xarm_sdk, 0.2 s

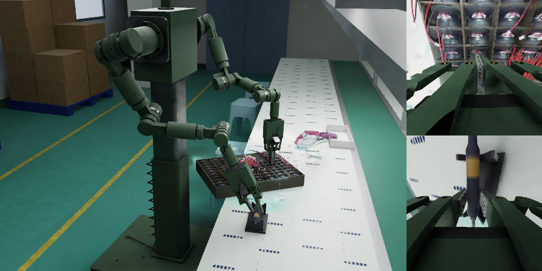R 539 -248 55, 40 18 -90, -90 -12 -42, 25. L 505 221 74, 0 0 -100, -78 -62 0, 1. Base. Camera 823 -1670 898, -32 88 -34, 94 34 0
right.set_servo_cartesian([539.3, -248.4, 55.3, -154.8, 6.5, -79.5])
right.set_gripper_position(253)
left.set_servo_cartesian([504.8, 220.7, 74.2, -179.9, 0.1, -51.6])
left.set_gripper_position(7)
base.move(0.0, 0.0, 0.0)

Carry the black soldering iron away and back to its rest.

right.set_servo_cartesian([539.3, -248.3, 52.8, -154.7, 6.5, -79.5])
right.set_gripper_position(128)
left.set_servo_cartesian([505.0, 220.5, 74.3, -179.9, 0.1, -51.6])
left.set_gripper_position(0)
